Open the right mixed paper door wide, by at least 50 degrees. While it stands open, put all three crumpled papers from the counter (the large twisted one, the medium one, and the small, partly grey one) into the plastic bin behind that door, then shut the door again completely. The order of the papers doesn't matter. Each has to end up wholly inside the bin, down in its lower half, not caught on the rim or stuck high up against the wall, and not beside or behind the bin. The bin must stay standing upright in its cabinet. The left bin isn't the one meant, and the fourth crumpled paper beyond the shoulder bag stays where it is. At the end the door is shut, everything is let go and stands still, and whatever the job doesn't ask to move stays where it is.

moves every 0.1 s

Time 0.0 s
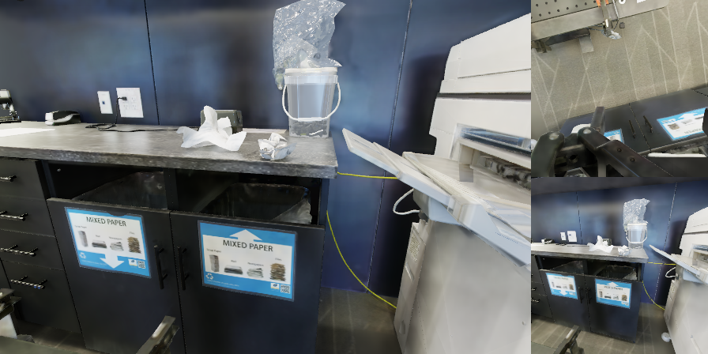C518 R424473345488599490410493542088e435394232

R501511506502499500460
R503523511504498499460
R505546523508495499460
R507564531510493498468
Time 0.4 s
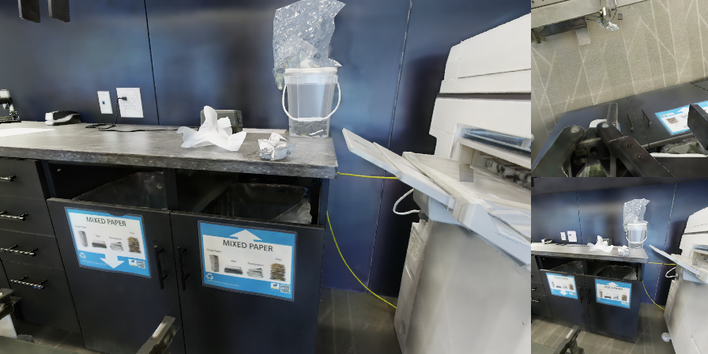C518 R425480349488599495409491541063e435394234

R508578536512492497478
R509584538513491495487
R509586539513491494500
R509585539513491493500
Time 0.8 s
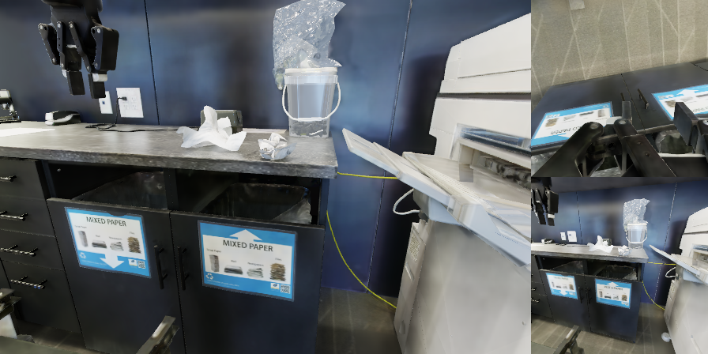C518 R428504361492599509406490534045e436392246

R509584540513491492500
R509584542512492492500
R509585543512492493500
R508583543511493495500
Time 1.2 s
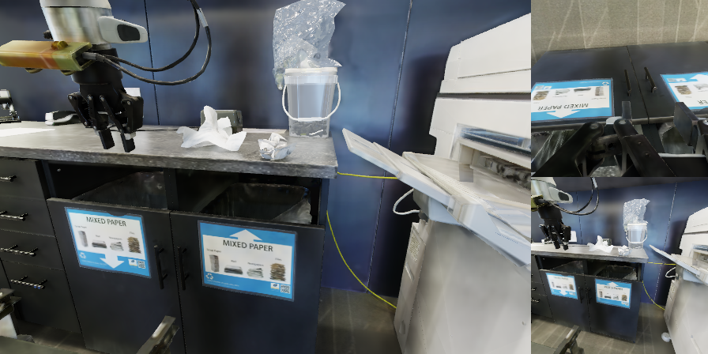C518 R431528372500597522403495524045e439393268

R504562533508495498500
R504562534508495500500
R506559538509495500500
R505547533508496499500
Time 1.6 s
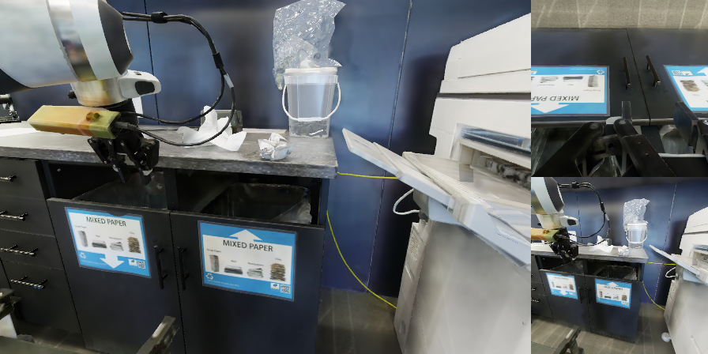C518 R433545379500595530402494518045e443399288

R504556535509495497500
R503563539511493494500
R503560539512493492500
R504558536512493491500
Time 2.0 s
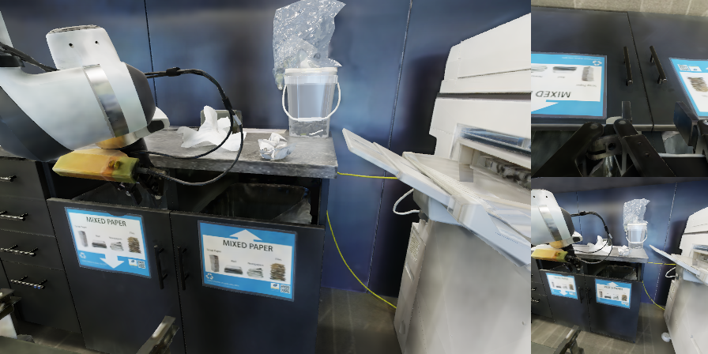C518 R434562386501592540401495512045e429414307

R503540529509495493500
R504522522506496495500
R505507517504498497500
R506498514503499498500
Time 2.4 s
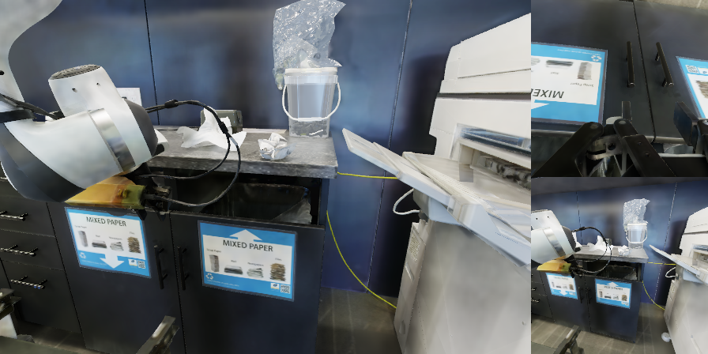C518 R434571390503590544400499509045e417425315

R505494511
R503495508
R502497505
R500499503
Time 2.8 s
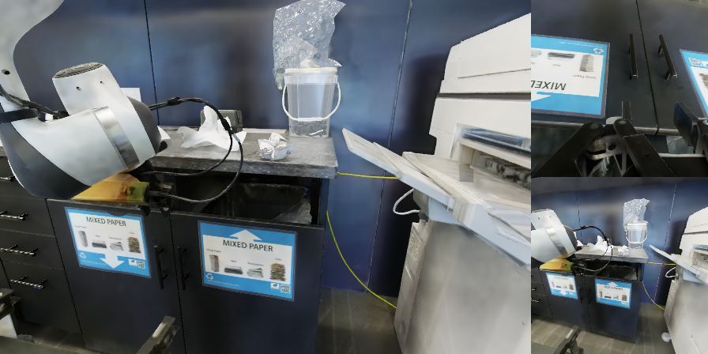C518 R435570393504589545400500509045e417425315

hold
hold
hold
hold
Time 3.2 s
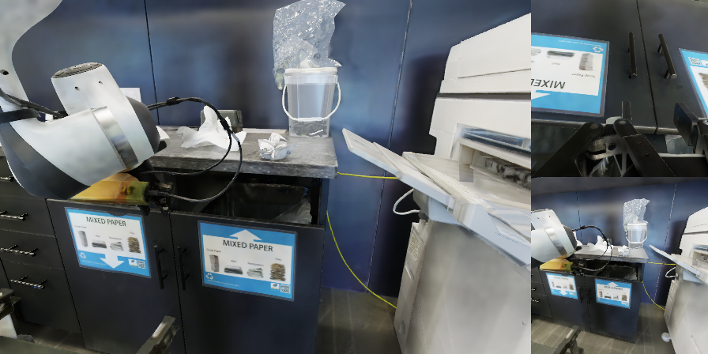C518 R434570393504589546400500508045e417426315

hold
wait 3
R501511506498501500500
R501522511496501500500
R502544521493502501500
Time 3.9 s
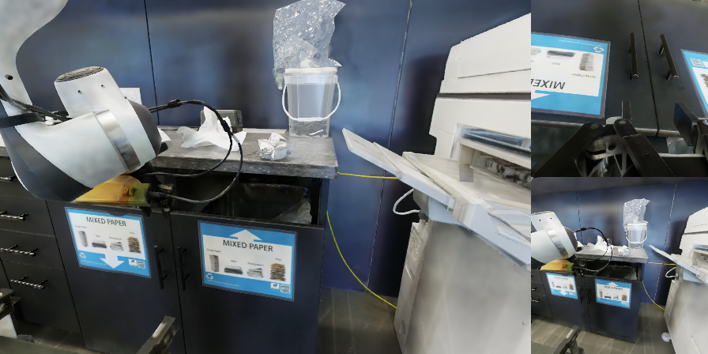C518 R435573394504589545400501508045e418428317

R503563529489503502500
R504575537488504503500
R505579542488504503500
R506576545491504503500
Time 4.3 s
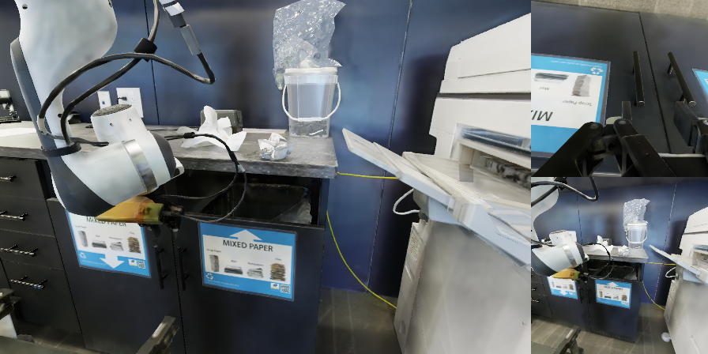C518 R436592402505594534401501511045e428441327

R505571545493503502500
R504562541496501501500
R502554537
R501541529
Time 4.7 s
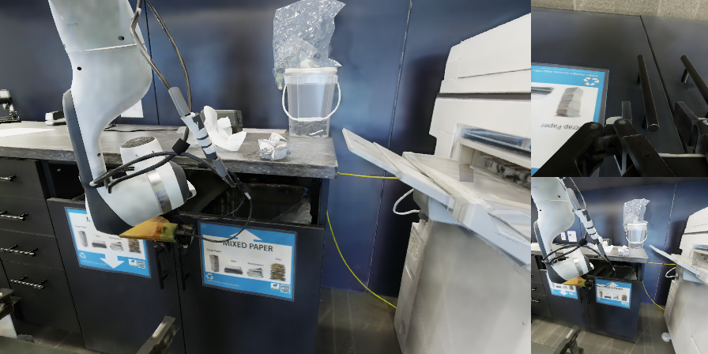C518 R437610411504595530401500513045e437457333

R501531522
R501518515
R502509510
R502503507499501500460
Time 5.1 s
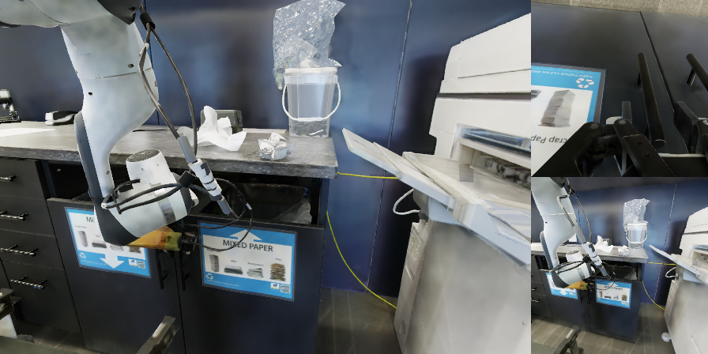C518 R437616415504595531401500512044e438466334

R502500505499501500460
R501499503498501500460
R501499502498501500467
R501499501498500500476
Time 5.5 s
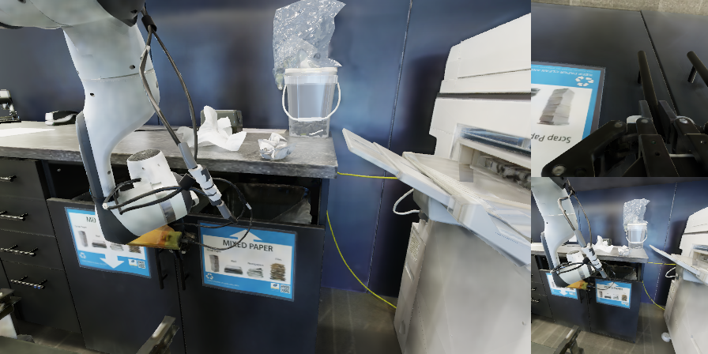C518 R437616416504595530401500513015e439466334

R501499500499500500486
R502499500499500500488
R502499500499500500488
R502499500499500500488
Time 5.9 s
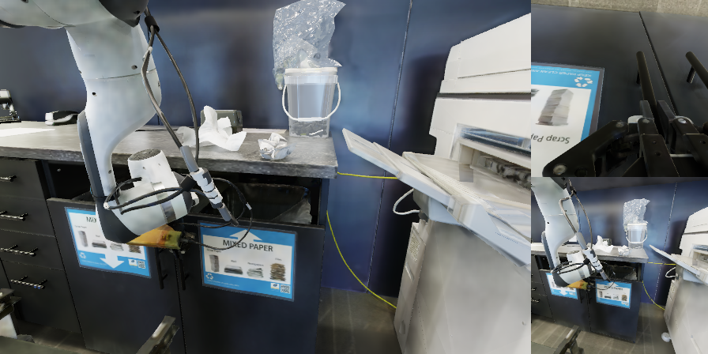C518 R437616416503595530401499513013e440466334

R502499500
R502499500
R502499500
R502499500
R502498493500498499490
R501498485499497499490
R500497468499494499490
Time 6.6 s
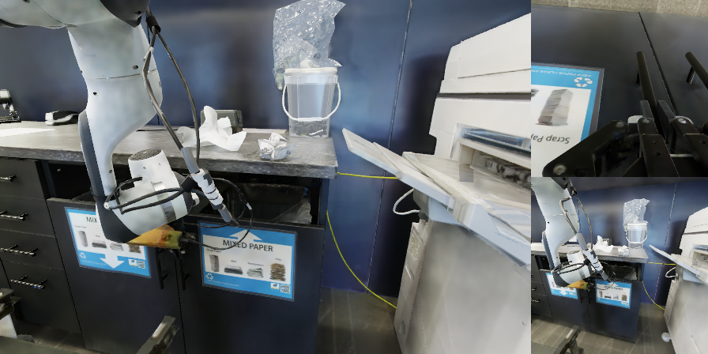C518 R437616416503596529401499512013e440465334

R499495452498491499490
R499495437497488499490
R500495428497488499490
R503495424496488499490
